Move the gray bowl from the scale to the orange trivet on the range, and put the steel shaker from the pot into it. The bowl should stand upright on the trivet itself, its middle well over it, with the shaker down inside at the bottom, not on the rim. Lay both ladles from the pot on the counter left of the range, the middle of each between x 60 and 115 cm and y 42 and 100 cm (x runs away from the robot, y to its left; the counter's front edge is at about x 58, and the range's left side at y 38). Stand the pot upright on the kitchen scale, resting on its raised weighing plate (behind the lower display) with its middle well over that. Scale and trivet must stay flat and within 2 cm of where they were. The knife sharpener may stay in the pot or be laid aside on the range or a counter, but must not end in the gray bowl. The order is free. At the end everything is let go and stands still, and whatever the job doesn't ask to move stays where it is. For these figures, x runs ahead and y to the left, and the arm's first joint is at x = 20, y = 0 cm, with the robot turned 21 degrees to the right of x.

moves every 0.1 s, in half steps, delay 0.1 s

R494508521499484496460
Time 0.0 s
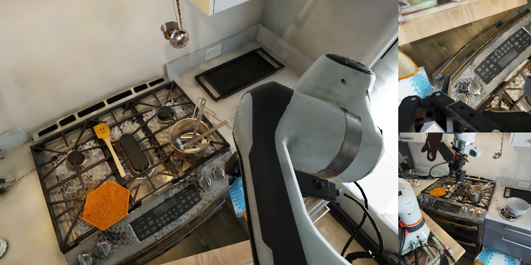C557 R530634294476595481403477510088e521564191

R491518543497468490460
R488524565498456486460
R489528577494448481466
R492526585493446479476
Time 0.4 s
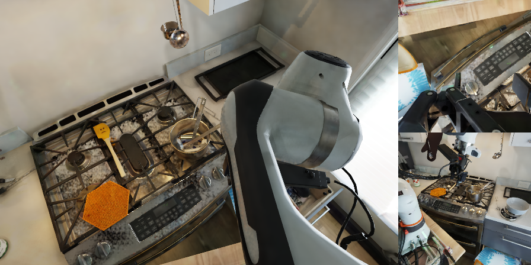C557 R527637299483596477402481493056e522561197

R495524588493444479486
R496522590494444481500
R496520590494444481500
R496518590494444481500
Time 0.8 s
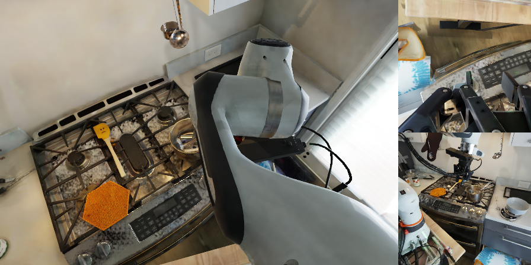C557 R525642310499596472406489467042e523557211

R496518590496444480500
R496518590496444482500
R494518590496444482500
R494518590494444483500
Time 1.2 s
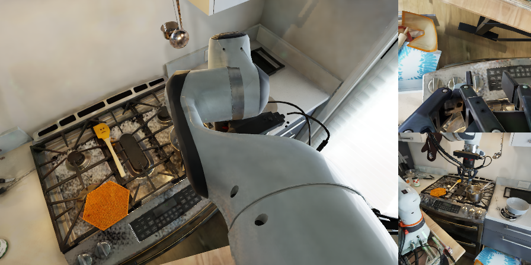C557 R523646321515595472418496443042e520555223

R492520591494442481500
R492520591494442481500
R490520592496444480500
R488520592496444482500
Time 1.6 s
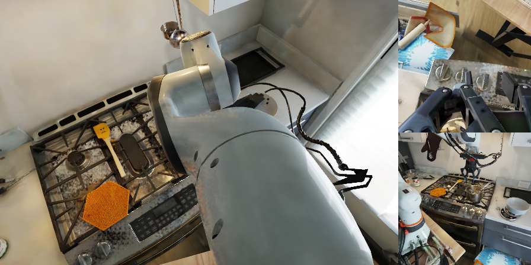C557 R521651332531592477437501422042e517555234

R488520592496444482500
R488520592494444483500
R487520590494444483500
R487520590494444483500
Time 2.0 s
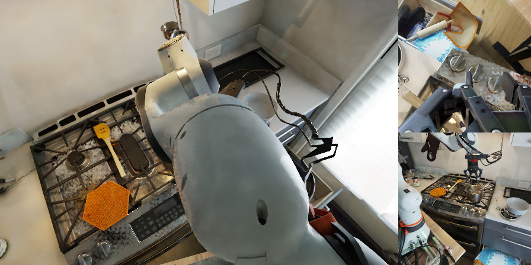C557 R518655345545588486465504407042e512556243

R486520591496444482500
R486520591496444482500
R486520591496444482500
R489512569496460487500
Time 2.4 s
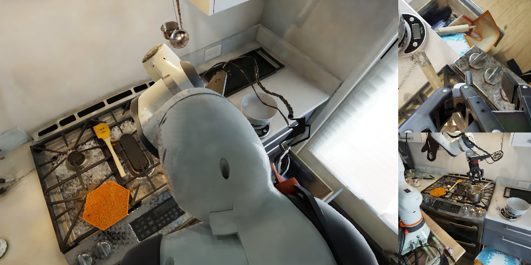C557 R516659355553585497489504401042e510557249

R490510564496464487500
R490506560496466489500
R490506560498466488500
R492504547499474492500
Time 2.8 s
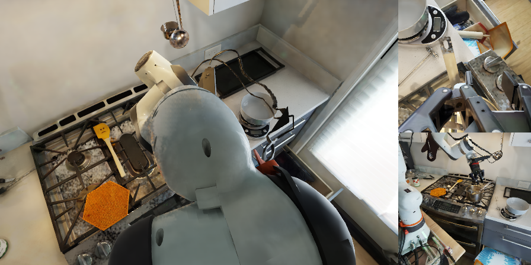C557 R515662363558581505506502400042e508559254

R493502542499478492500
R493500538498480494500
R493500538498480494500
R493500536500482494500
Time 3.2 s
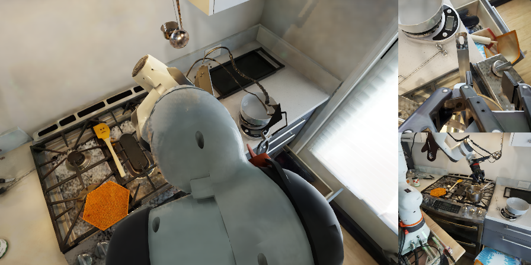C557 R514663367559580510515501401042e507560256

R493500536500482494500
R492502534500482494500
R492502534500482494500
R495498529499486496500
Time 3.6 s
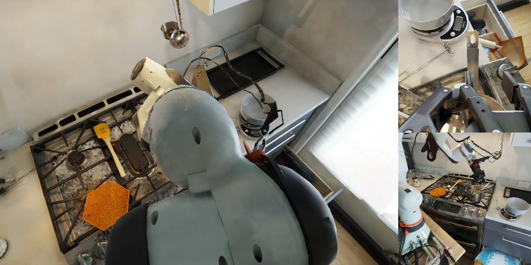C557 R514664370560578514523500403042e506560257

R495496523499492498500
R495494518499494498500
R497494516
R497494516
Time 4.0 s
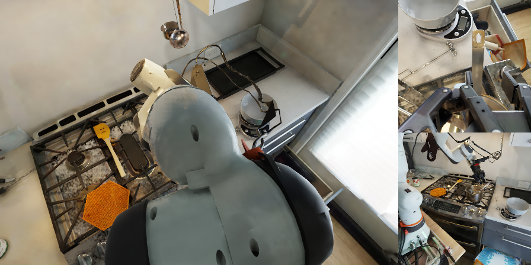C557 R513664371560578515525500403042e506561258

R497494516
R498494513
R499498509
R499500504
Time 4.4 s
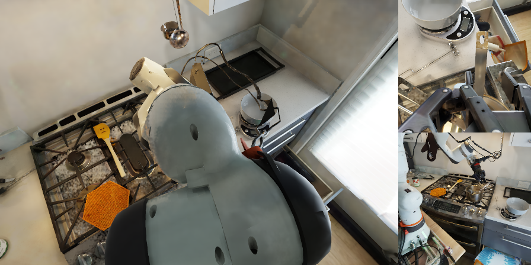C557 R513664372561578516526500403042e506561258

hold
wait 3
R506520498
R510540497
R516560497
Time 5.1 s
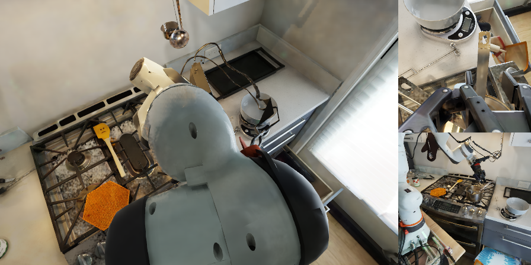C557 R513665373561578516527499404042e505561260

R523574494502504499500
R534576493503506501500
R538574494503506501500
R539562496503506501500
